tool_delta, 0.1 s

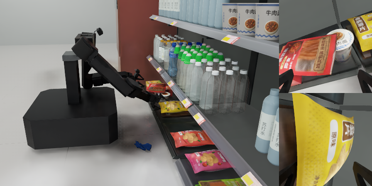R 195 768 1837, 85 49 19, 48 -87 13, 83. L 28 640 2014, 91 38 13, 0 33 -94, 99. Camera 858, 0 34 94, 100 0 0

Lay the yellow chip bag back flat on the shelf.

R502499509501499502499 L500500500500500500499
